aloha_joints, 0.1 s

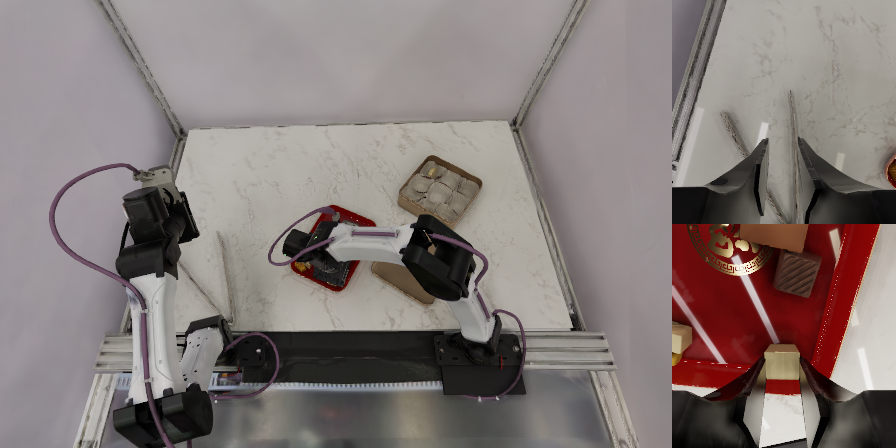R joints 65 119 86 -56 21 86, 183 39 27, 32 -12 -94, -34 -94 0, 26. L joints 15 45 52 -43 -1 0, 237 365 234, 79 20 -58, 25 -97 0, 23. Camera -190 -5 945, 50 4 -86, 0 -100 -4
[0.257, 0.784, 0.911, -0.745, -0.009, -0.001, 0.26, 1.132, 2.075, 1.496, -0.977, 0.370, 1.498, 0.30]

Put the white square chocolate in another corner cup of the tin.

[0.257, 0.784, 0.911, -0.745, -0.009, -0.001, 0.27, 1.130, 2.021, 1.554, -1.067, 0.369, 1.497, 0.18]
